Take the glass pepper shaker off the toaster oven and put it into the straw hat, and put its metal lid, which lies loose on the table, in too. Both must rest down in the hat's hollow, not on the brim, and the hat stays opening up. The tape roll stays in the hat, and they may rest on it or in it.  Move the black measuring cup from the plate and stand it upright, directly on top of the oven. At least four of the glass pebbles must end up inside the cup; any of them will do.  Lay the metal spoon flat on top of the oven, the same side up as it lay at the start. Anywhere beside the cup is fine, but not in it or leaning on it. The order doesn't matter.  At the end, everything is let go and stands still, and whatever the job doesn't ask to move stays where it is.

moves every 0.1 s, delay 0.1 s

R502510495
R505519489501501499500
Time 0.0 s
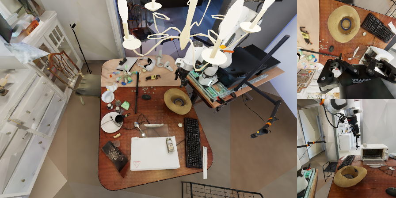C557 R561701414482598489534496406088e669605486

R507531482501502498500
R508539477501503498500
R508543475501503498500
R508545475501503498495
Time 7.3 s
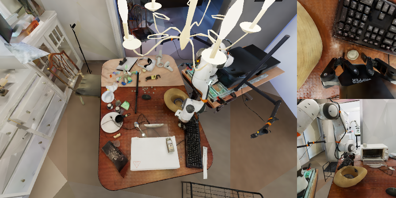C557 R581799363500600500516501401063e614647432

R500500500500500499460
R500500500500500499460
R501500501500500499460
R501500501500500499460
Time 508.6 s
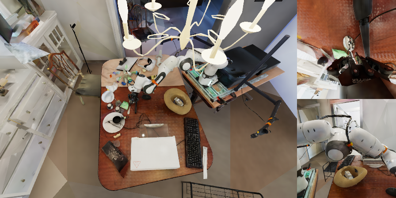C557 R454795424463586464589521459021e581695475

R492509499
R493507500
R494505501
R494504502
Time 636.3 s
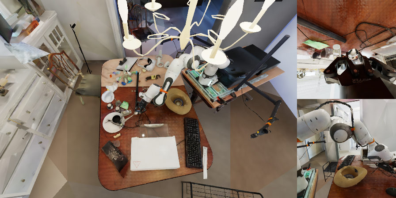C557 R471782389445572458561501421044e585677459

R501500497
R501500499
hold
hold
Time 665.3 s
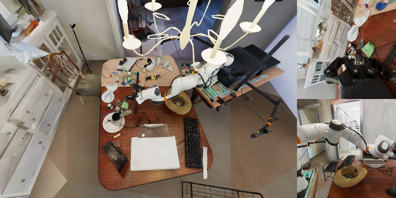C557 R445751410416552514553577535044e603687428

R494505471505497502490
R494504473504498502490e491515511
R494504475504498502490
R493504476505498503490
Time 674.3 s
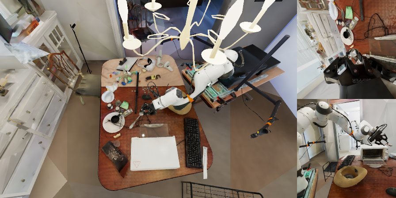C557 R488727361427568493567570474044e630650419

R533501489487507492490
R536501485487505491490
R538501483487504489490
R537502483488503489490
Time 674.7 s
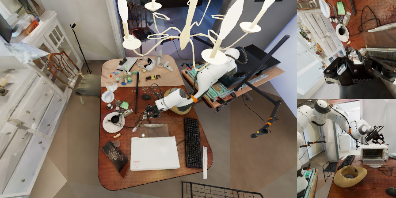C557 R496727354430570487569562464044e632646420

R540502481487503489490
R541503480487502488490
R538504483488502489490
R539505482487502489490
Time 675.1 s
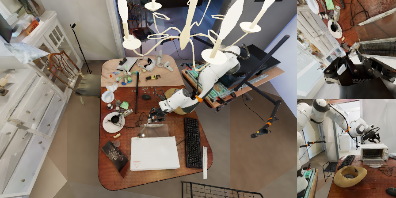C557 R506726344436574478574552458044e634643422

R539506481487502489490
R535507484488502490490
R536507483488502490490
R537508482487502490490
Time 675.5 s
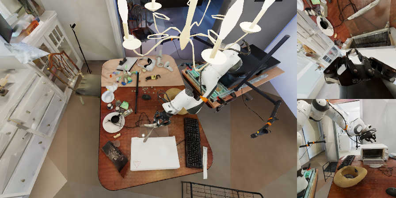C557 R516726335443576469579540453044e634640424

R535508484488502490490e495487512
R536509483488502490490e494488513
R537509483488502489490
R533508486489502490490
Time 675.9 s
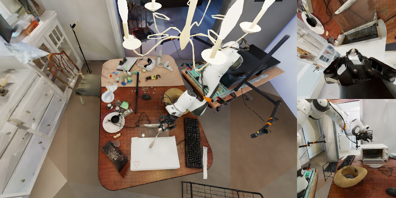C557 R526727325450576458582526450044e633638426

R535509485489502490490
R537510483488502490490
R535511486489502490490
R533517484490502490490
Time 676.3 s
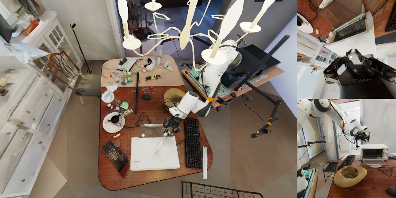C557 R535727317456574449584515448044e630637428

R531521482491501491490
R523521488493501493490
R510532490496501495490
R500540492499502497490
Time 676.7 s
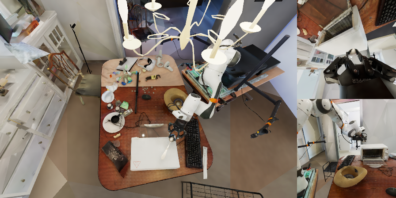C557 R544728309462571441586503448044e628638428

R493544491500502498490
R492540491
R493537492
R493533494
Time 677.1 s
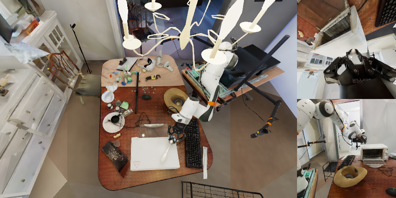C557 R544736306463572441586501448044e625643426

R494529496
R495527497
R496525498
R497523500
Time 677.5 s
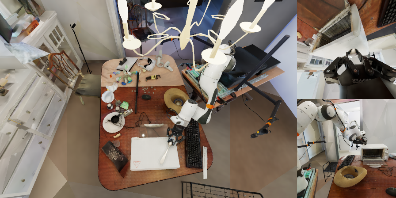C557 R542740304463571441585501448044e624648424

R498523501
R498524502
R499524503
R499522503
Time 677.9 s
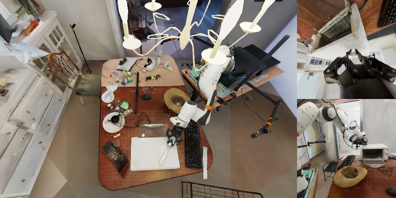C557 R542742304463571440585501448044e623650423

R499519504
R500517504
R500516504
R500515504
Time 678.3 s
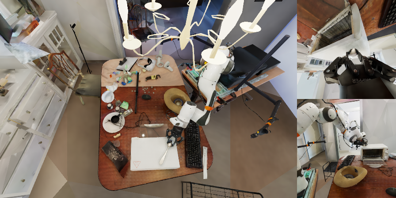C557 R541744304463571440585501448044e623651422

R500516504
R500514504
R500510502
R500505501
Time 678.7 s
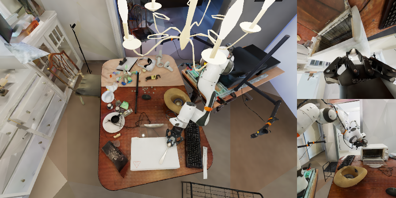C557 R541747304463572441585501447044e622652422

R501502500
R501501501
R501501500
R502501500
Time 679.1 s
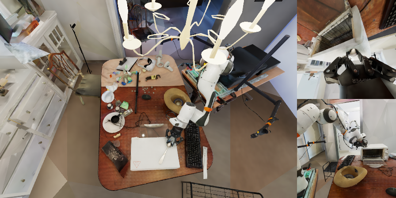C557 R541747304462571441585500447044e622653422

R502501500
R502501500
R502501500
R502501500
R501501501
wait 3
R500493502503500501490
R500485502505501502490
R502470509508501504490
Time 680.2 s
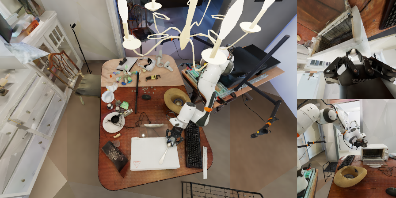C557 R541747304462572443585503448044e625652421

R505456515510502506490
R499452526511503507490
R493456538512503507490
R492470536509503504490
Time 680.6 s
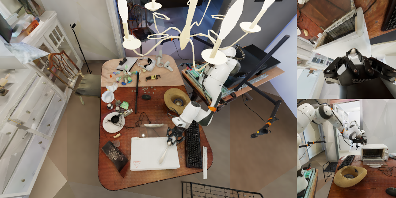C557 R541738306457575450585514449044e633648419

R485484542509503504490
R479492545510503505490
R479495543509502505490
R478494542510502506490
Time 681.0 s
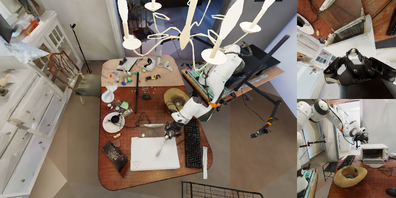C557 R534733318451577459582526449044e637643420

R478493542510502506490
R481492538510501506490
R480491539510501506490
R479492540510501506490
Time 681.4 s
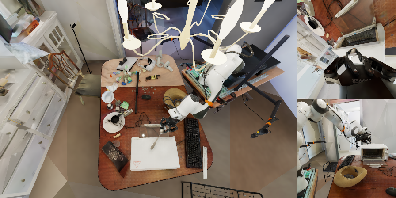C557 R526732327446577467580535452044e638642421

R480493538509501506490
R478494539510501506490
R477495540511501506490
R479496536510501506490
